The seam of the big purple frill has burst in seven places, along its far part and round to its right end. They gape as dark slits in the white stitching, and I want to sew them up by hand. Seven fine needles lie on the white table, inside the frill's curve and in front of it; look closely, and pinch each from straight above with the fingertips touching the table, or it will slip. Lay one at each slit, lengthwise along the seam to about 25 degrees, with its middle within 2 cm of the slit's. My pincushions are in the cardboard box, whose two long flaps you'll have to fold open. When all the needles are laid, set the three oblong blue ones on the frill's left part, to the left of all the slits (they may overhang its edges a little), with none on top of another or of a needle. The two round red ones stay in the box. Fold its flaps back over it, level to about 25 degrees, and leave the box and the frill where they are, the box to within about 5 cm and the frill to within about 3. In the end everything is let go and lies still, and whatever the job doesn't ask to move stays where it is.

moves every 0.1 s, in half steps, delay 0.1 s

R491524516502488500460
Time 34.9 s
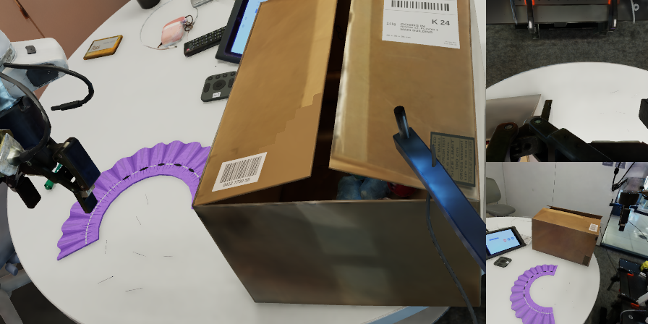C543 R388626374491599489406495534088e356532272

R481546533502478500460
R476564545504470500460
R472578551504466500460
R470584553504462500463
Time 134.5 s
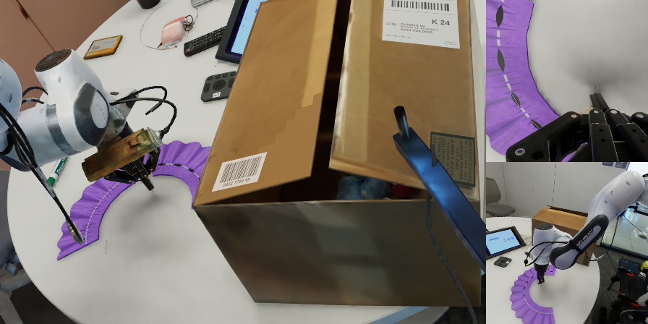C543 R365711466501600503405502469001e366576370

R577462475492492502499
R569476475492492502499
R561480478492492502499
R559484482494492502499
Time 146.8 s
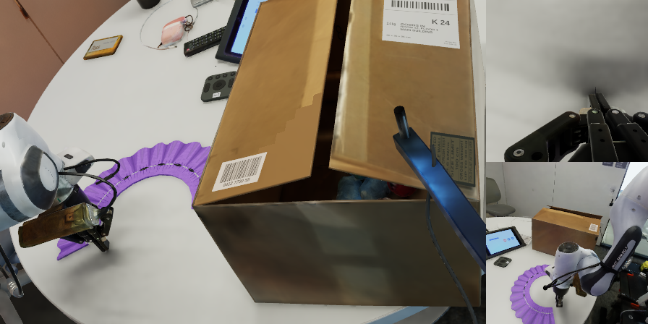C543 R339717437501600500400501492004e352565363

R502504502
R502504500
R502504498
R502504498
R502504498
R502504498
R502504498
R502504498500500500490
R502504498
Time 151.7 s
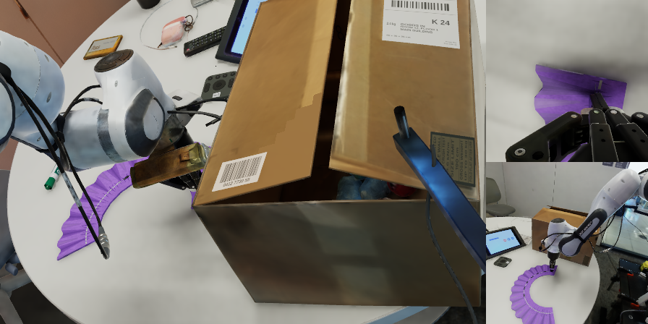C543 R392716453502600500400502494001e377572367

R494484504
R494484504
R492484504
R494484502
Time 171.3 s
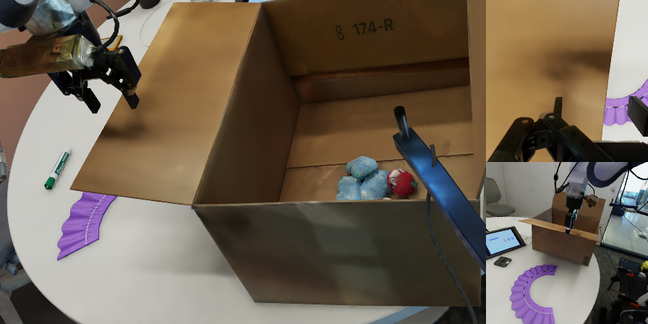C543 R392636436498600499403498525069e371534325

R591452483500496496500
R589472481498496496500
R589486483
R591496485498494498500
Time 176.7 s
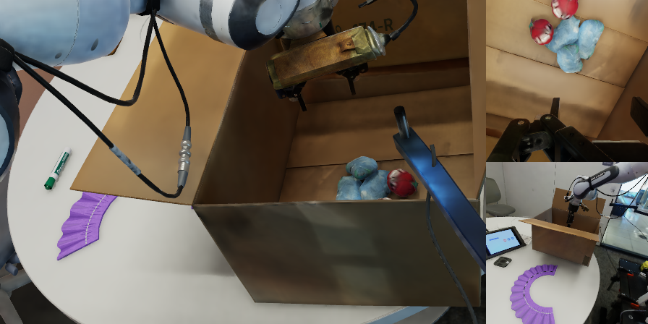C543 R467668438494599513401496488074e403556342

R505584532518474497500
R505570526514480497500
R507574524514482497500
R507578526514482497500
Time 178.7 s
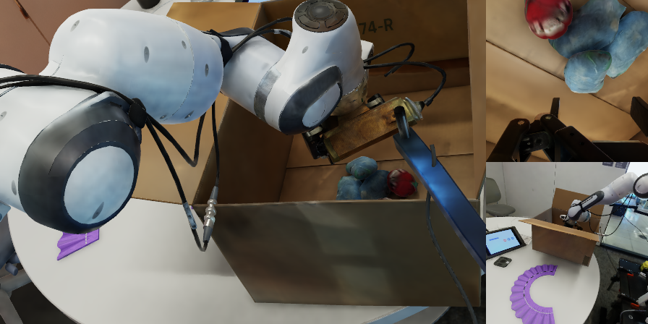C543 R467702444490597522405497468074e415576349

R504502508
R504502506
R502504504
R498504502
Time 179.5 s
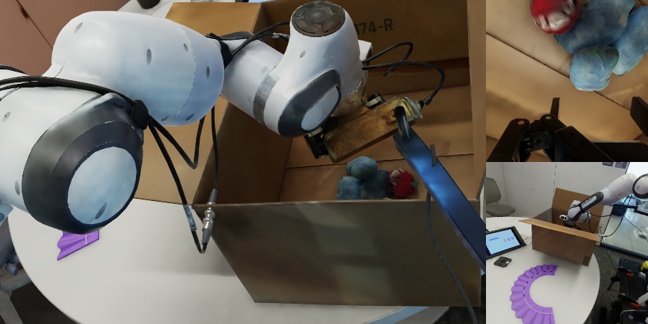C543 R468703446492597524405500468074e415577350

R500498494
R500496494
R500496494
R500496496
R500496496
R500494498
R498494498
R498496498
hold
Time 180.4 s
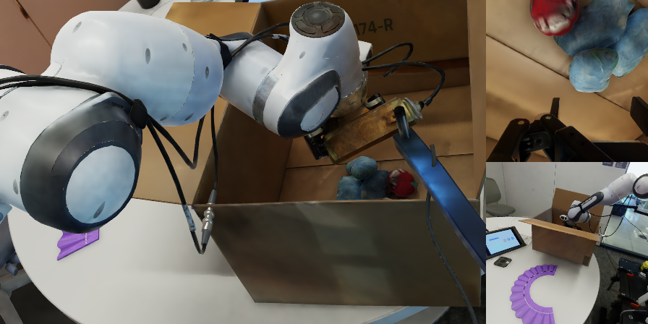C543 R468703445492597524405500468074e415576350

hold
hold
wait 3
R504514500500508502500
R508526500500516502500
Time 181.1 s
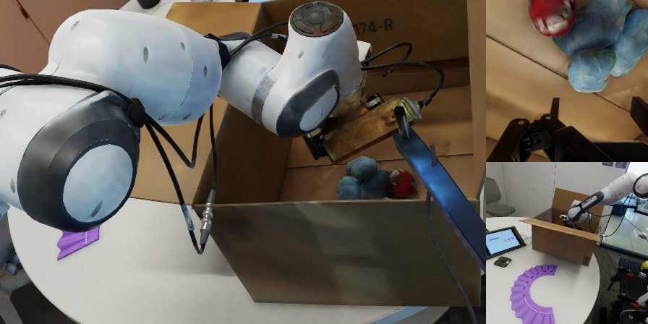C543 R468703445492597524405500468074e415576350

R508542500500516502500
R508556504500512500500
R504562508500510500500
R504560510500508500500
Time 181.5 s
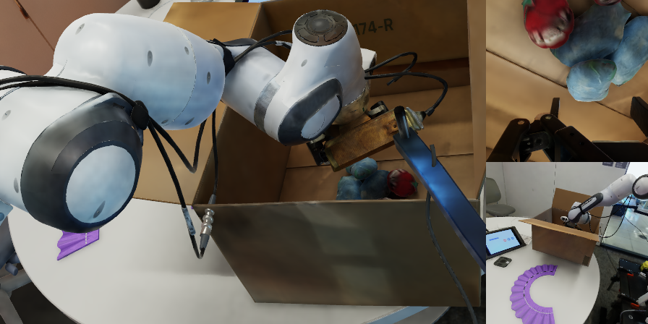C543 R468707443492597524404499472074e415578350

R507550514500508500500
R509538516502506500500
R511528520502506500500
R513524521502506500500
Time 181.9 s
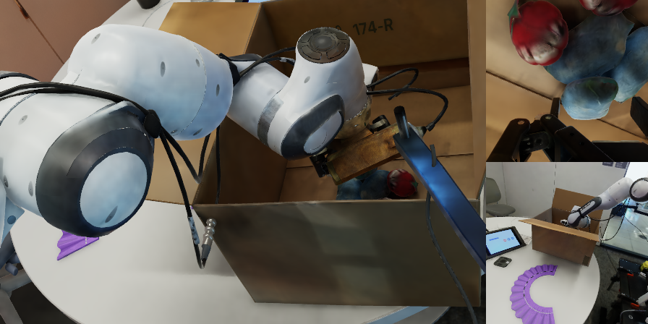C543 R467712442492597523404499472074e416581351

R511518520502506500500
R511516518502506500500
R509514518502506500460
R509514518502506500460
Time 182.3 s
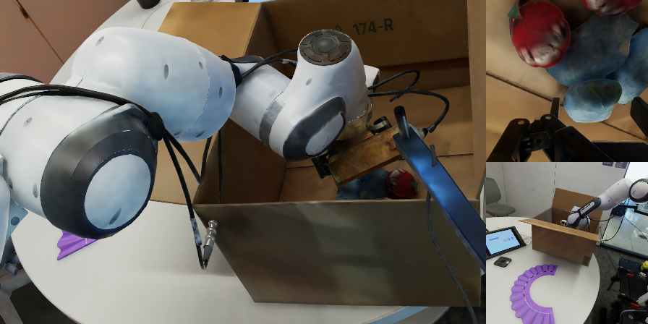C543 R468713443492597523404499472071e416582352

R509514518502506500460
R509514516502506500460
R507514514502504500460
R506514510500504500460
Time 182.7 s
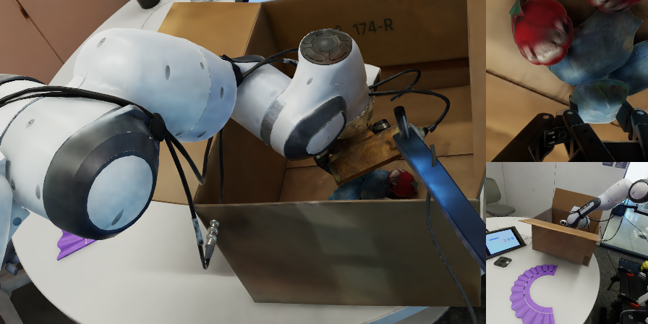C543 R468714444492597524404499474042e416582352

R504510508500502500460
R504506508500502498460
R504506506
R502506506
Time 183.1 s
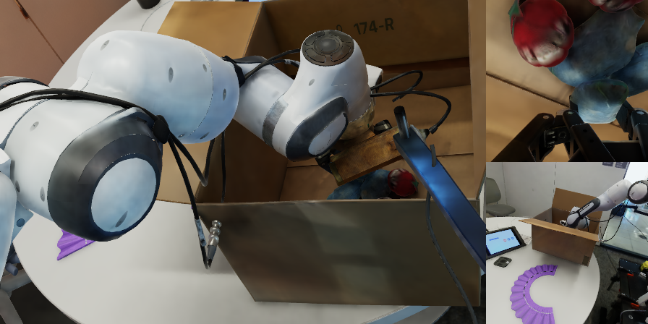C543 R468714444492597524403499475042e416583352

R502506506
R502506506
R502494506
R502482506
R502452506
R502422506
R502378504
R496344498
R489372486
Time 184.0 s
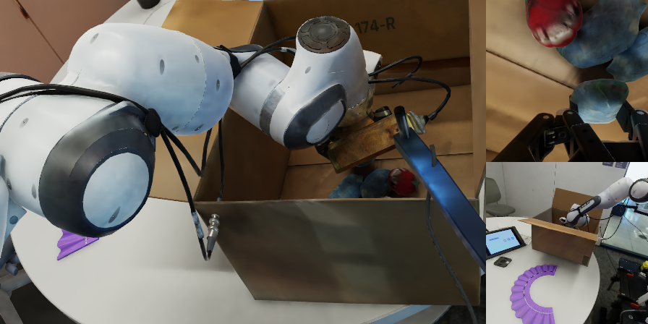C543 R471703448495596527403502476042e415579351

R481414473494496504490
R477458465492496506490
R475488461492498506490
R479496463492498506490
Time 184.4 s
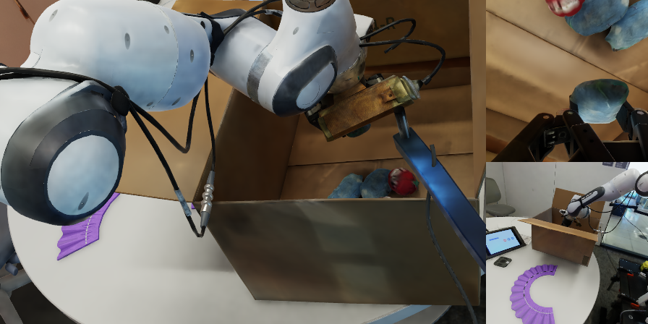C543 R471693449495596527403502476042e413573349

R481492467492498504490
R487486473494498504490
R491482482
R494486488
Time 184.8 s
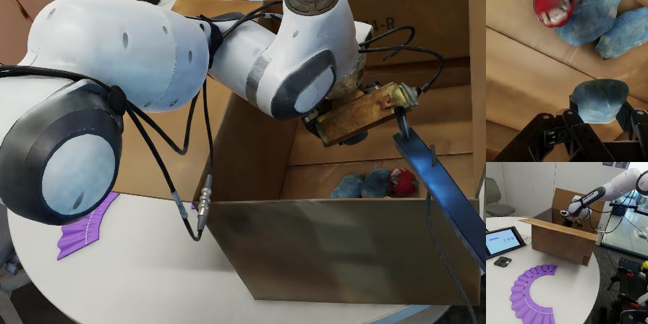C543 R469693446493597525403499475042e413571348

R496492494
hold
R498506504
R500506506
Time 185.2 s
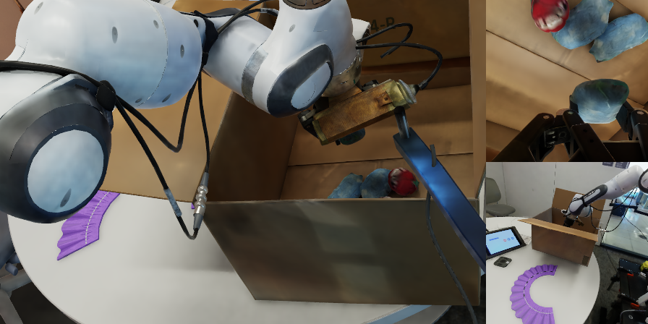C543 R469692444492597524403499475042e412569347

R504506506
R506504506
R506504506
R506504506
R504504506
R504504508
R504504508
R506504508
R506502506
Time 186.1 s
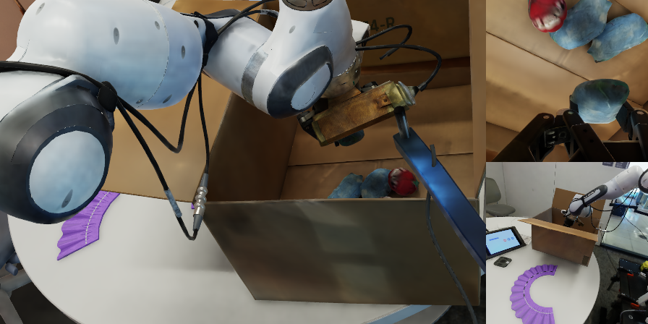C543 R468692444492597524403498475042e412570347

R504502504
hold
hold
hold
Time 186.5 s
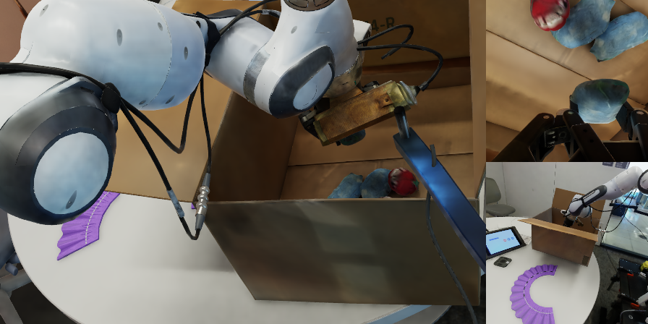C543 R469693445492597524403498475041e412570347

hold
R494452502500496498490
R490404504500494498490
R478362503500490500490
R464334497498488502490
R456324490496486504490
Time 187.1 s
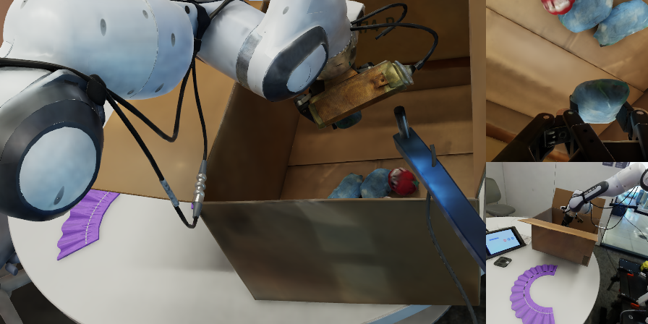C543 R469679449493596526404501472041e410565345

R451326484496484504490
R449334480494482502490
R447342480494482502490
R439348484496480502490
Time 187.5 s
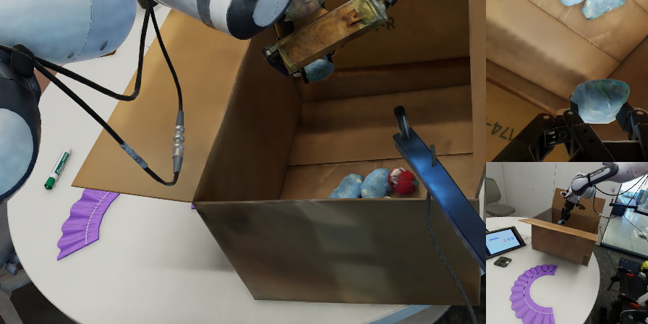C543 R463654450492596525406501465041e403554340

R430352489496480504490
R414362495496478504490
R402372500496476502490
R398400502496476502490
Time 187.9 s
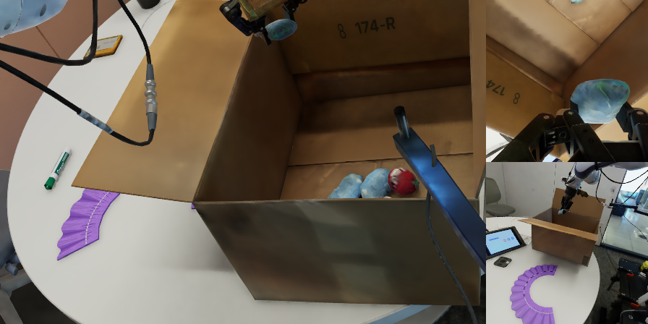C543 R453632452489596524409500458041e397548336

R398424502496478502490
R402442500496480502490
R428462495496486502490
R426470495496488500490
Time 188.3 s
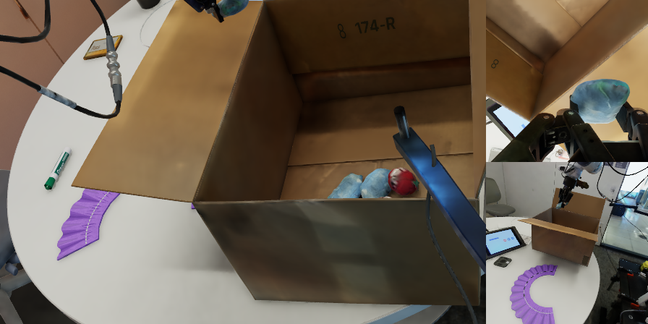C543 R441623455487596524413500451041e393544335

R420474495496488500490
R406476496496488502490
R420480491494490502490
R416484489494492502490
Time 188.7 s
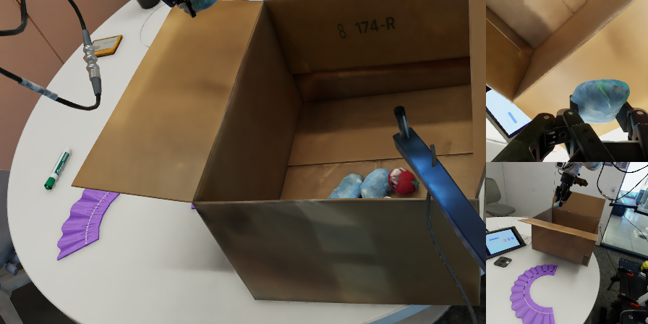C543 R429619459485596523417501445041e389543335

R414488489494492500490
R404492490496492500490
R420494487496494500490
R418496489496494500490
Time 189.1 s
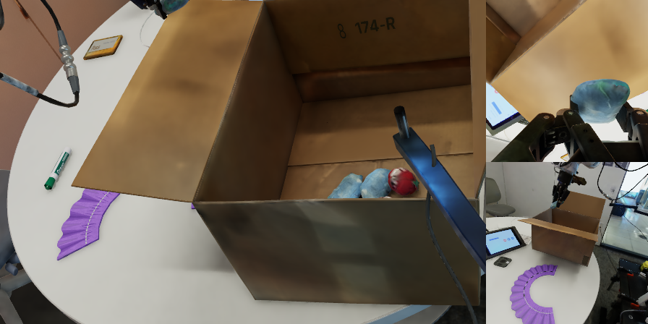C543 R419618461484596522419500442041e386542335

R416496493496492500490
R408498497498492500490
R424500493498494498490
R424504495498494498490
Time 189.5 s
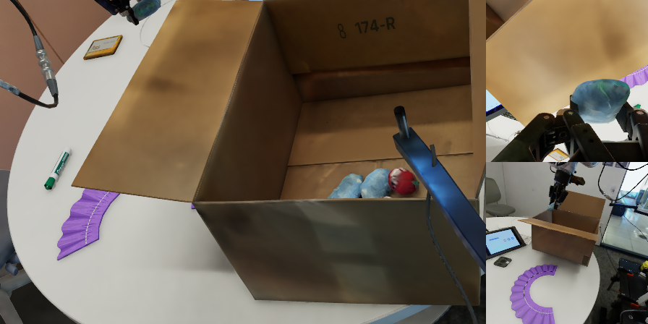C543 R405618463482596520422498438041e383541335

R422508497500494498490
R414512503500492498490
R430510499500494498490
R428516501500494498490
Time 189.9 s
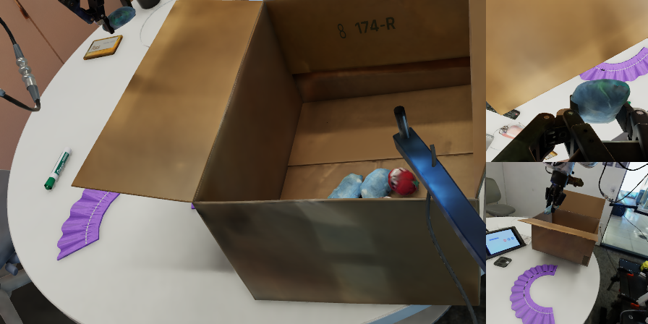C543 R395619465481596519424498435041e381541336

R428522503500494498490
R420530507502492498490
R434526505502494498490
R434534507502494498490
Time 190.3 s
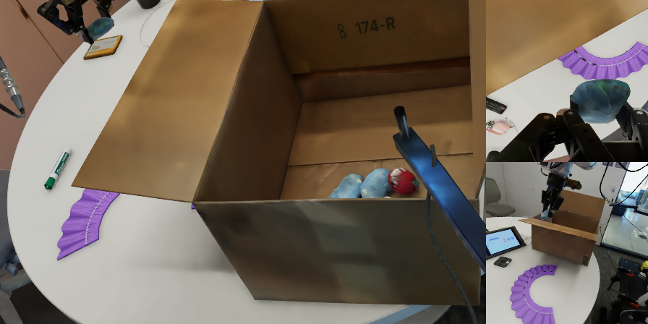C543 R384622466481597518427498432041e379541337

R434542509500492498490
R428550511500492500490
R442542510500494500490
R442548510502494500490
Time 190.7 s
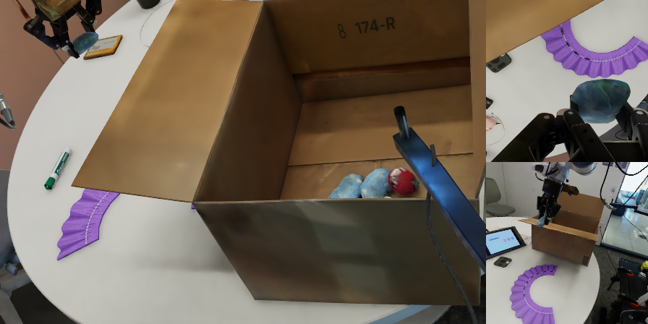C543 R373627468481597517430498428041e377542339

R444554510502492500490
R436562510502492498490
R448552506500494498490
R448558506500494500490
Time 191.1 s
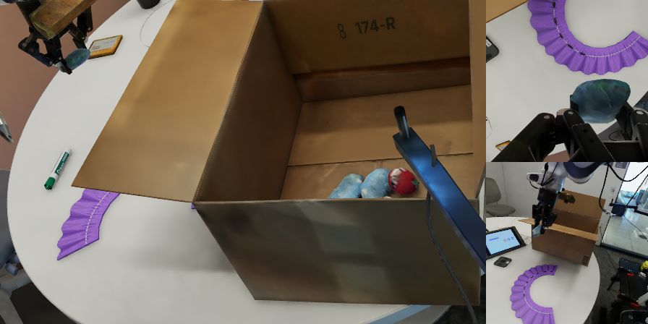C543 R365635470480597516433499425041e376545343

R450562506500492500490
R448572508502492500490
R458560506502494500490
R458564506500494500490
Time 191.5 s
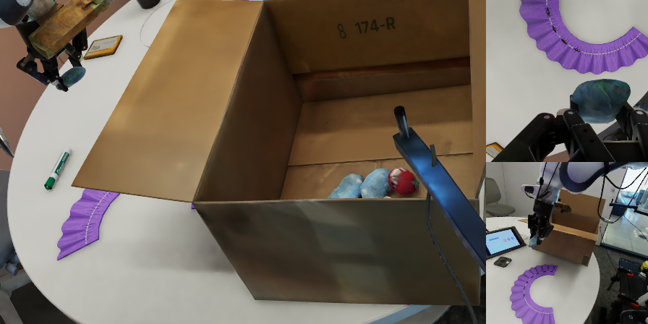C543 R356645472479597515437499422041e376548347

R458568506
R454576508500496498490
R462562507
R462566507
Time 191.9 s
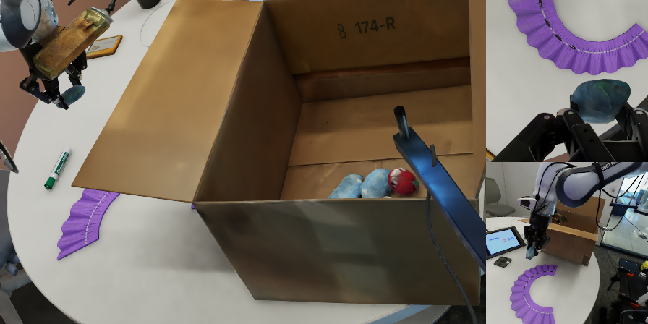C543 R349656473478597514439498421041e375552352

R462568509
R458574510
R468562509
R466566511
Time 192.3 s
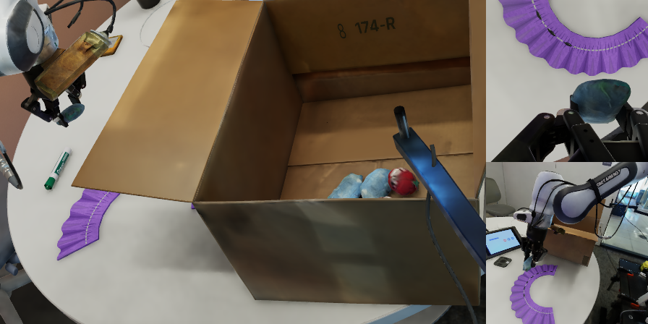C543 R343666474478597514440498420041e374556356

R465568513
R461576517
R467562515
R465566517
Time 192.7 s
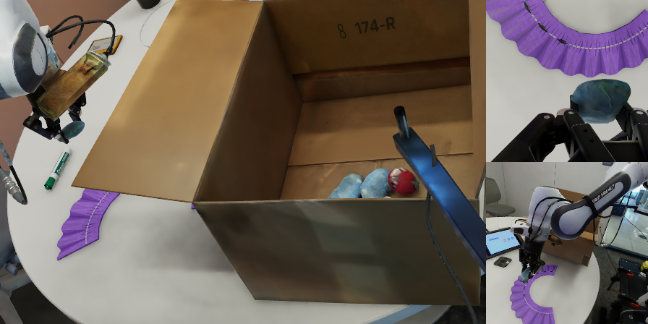C543 R337676475478597514440498420041e372562361

R465570519
R461576519
R469564517
R473570515
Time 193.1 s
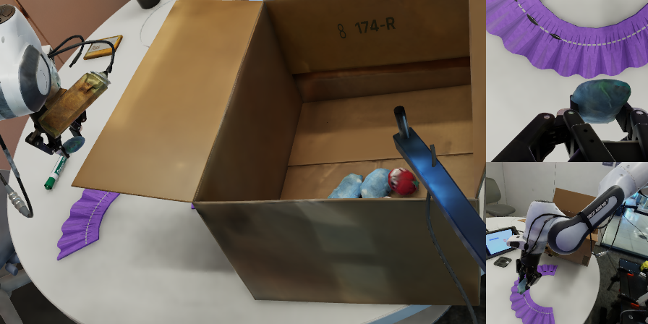C543 R331686476478597514440498420041e369568365

R477576515
R479578515
R483582513
R488578512
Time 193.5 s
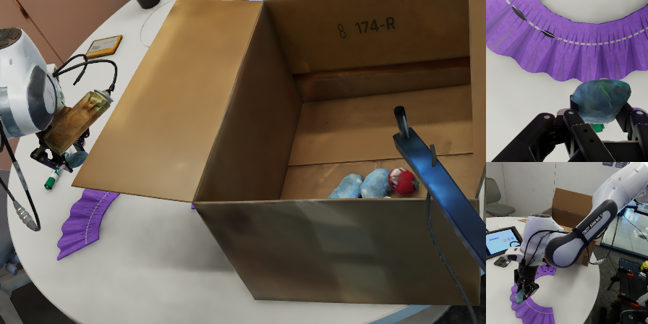C543 R327696477478597514440497420041e367575369

R494568512
R500546510
R504536510
R504530508
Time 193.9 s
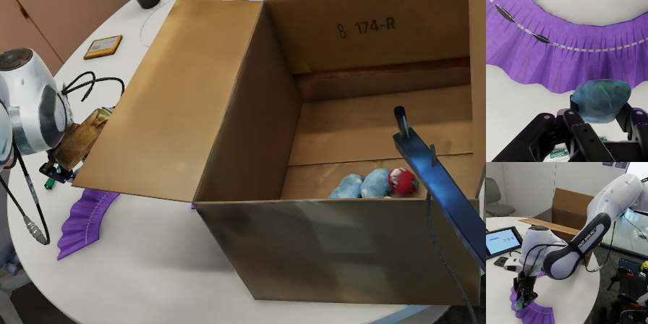C543 R325705477477596514439497420041e366581372

R504528506
R504528504
R504526504
R504526504
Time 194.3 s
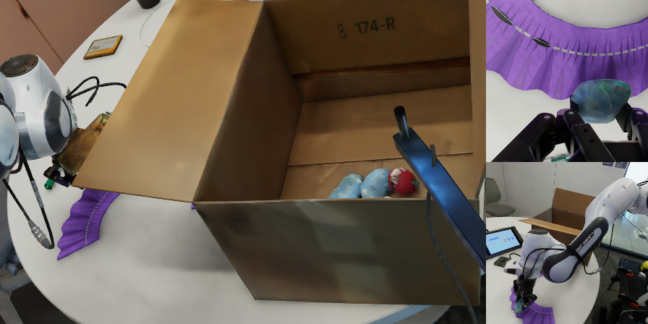C543 R325708478477596514439497421041e366584373

R504524504
R504524504
R506518504
R506514502
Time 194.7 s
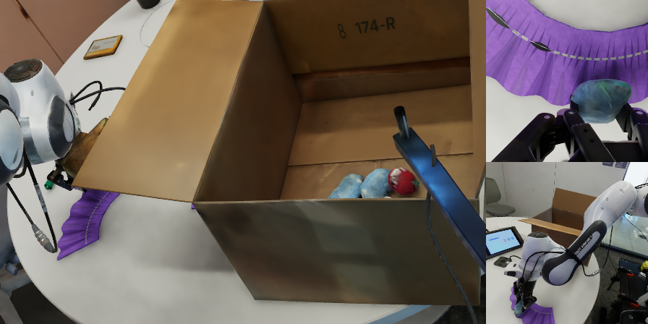C543 R325711478477596514439497421041e366586373

R506508502
R506506502
R504504502
R504504502
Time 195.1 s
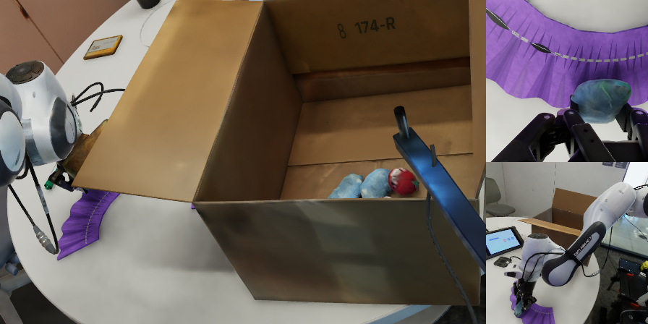C543 R325712478478596514439498421040e365587374

R504504500
hold
hold
hold
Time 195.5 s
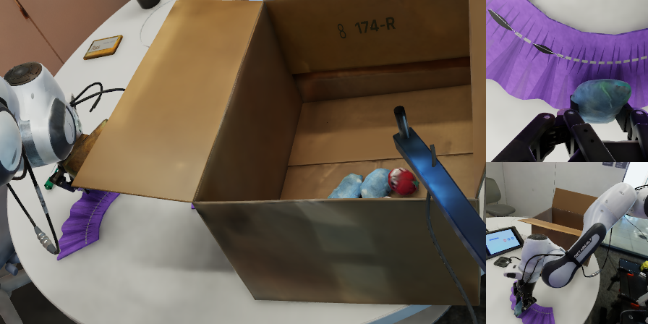C543 R326713478479597515439499420040e364587374

hold
hold
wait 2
R498500498500500502515
R498500498500500502515
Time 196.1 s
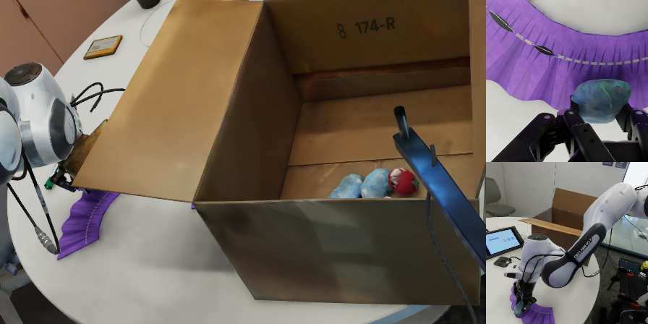C543 R326713478480597515439499421040e364587374

R498486498500500502515
R498472498500500502507
R502426496
R504382494
